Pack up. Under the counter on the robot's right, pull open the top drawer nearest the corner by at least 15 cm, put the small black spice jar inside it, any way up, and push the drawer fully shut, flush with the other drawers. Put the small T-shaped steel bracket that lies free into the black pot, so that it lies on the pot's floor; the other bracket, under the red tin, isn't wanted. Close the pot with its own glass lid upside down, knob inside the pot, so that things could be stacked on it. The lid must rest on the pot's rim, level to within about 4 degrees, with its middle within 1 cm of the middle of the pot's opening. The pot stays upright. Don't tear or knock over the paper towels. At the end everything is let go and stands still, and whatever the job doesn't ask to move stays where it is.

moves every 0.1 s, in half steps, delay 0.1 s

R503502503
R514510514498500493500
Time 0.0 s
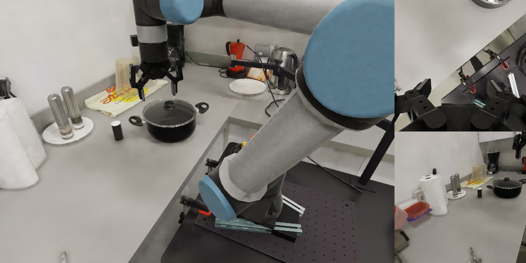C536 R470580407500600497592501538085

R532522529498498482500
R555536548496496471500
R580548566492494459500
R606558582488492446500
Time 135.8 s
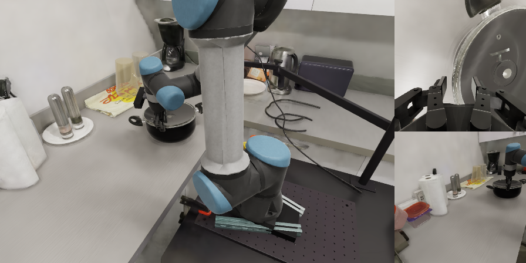C536 R463638458504596526512473596040

R504504523
R504506523
R504506523
R504506525
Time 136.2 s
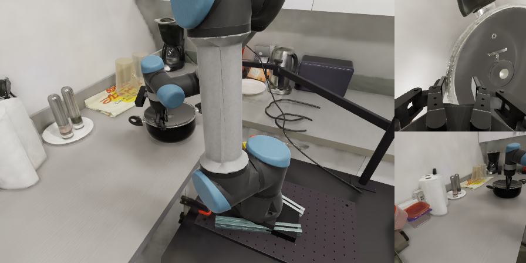C536 R464639461503597526513474596040

R504504525
R503504520
R501502513
R500494500
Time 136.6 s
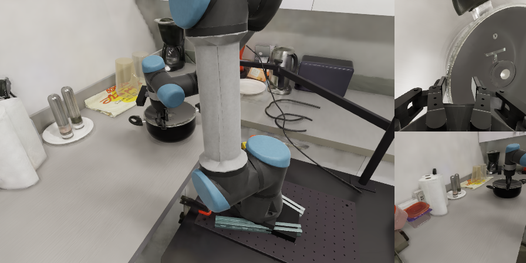C536 R464640463503597525513474596040

R499486487502500501500
R496480475
R496480475
R498470478506500500500
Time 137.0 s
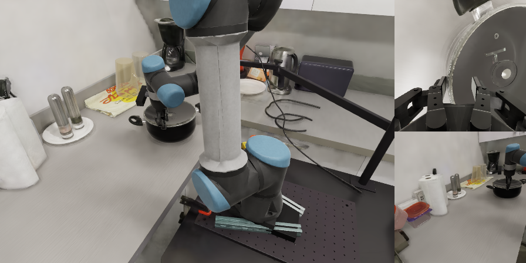C536 R464639463504597525513474596040

R497462484509500499500
R499454487513500499500
R499458491511500498500
R500456489515500499500
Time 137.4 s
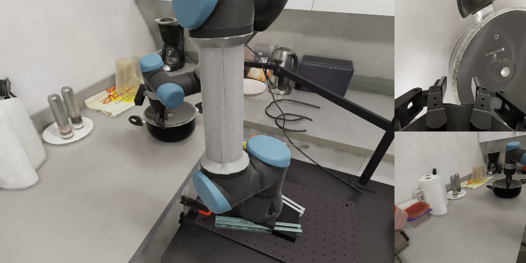C536 R463636461504596528513472595040

R500454487518500498500
R499450485520500499500
R499456487517500500500
R497456484520500499515
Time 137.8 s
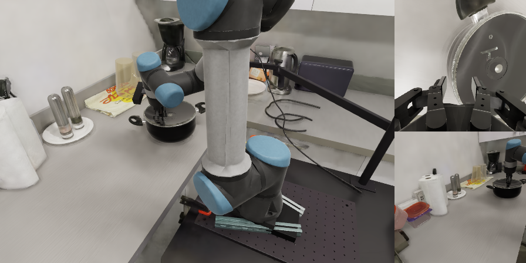C536 R463632459505594534512466593040

R498454482522500499515
R497452480524500498515
R498458482522500499515
R499456480522500498500
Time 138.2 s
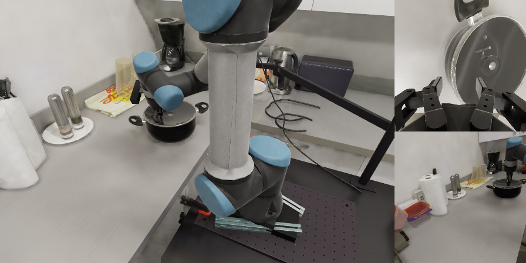C536 R463627458506591541512458590054

R497456480524500498500
R498452478526500499500
R499458480522500499500
R497456480523500500515
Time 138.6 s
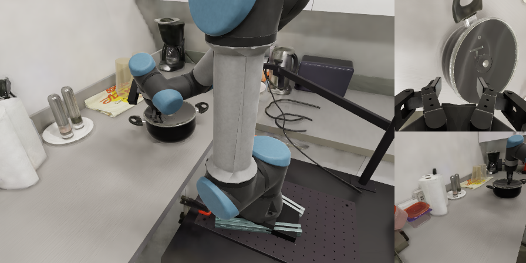C536 R463623455507587549511450586055

R498456478524500498515
R498454478524500498515
R498462482520502499515
R500472487515502501500
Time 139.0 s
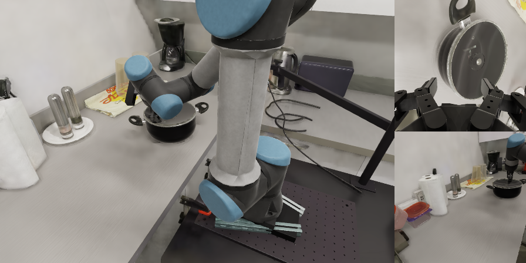C536 R462619453508582557510443581069

R501480492510502502500
R500486494
R501488496
R501490498
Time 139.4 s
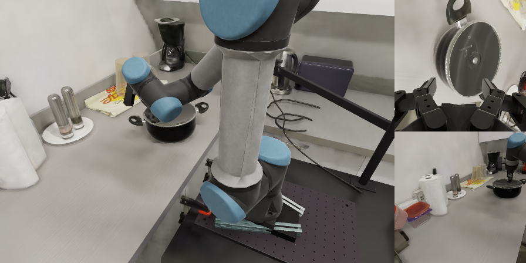C536 R462617452509579560510439579070

R501490498
R501494498
R500496500
hold
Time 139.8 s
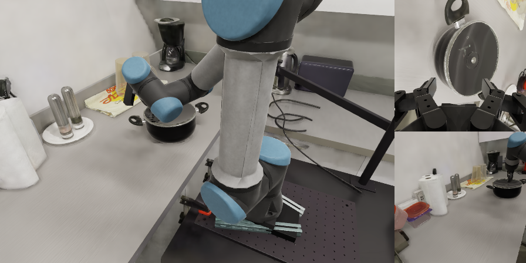C536 R462616452508579561511438578070

hold
hold
hold
hold
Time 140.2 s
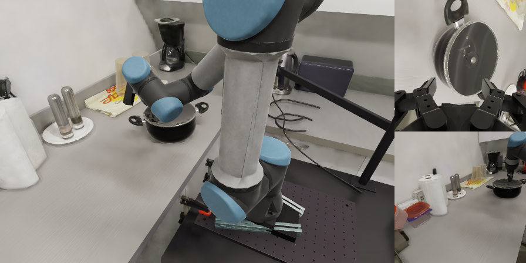C536 R462616452508578562511438578070

hold
hold
hold
hold
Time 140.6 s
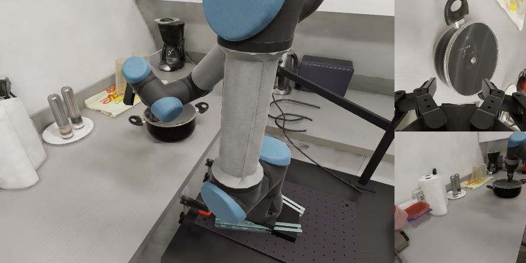C536 R462616452508578561511438578070

hold
hold
hold
hold
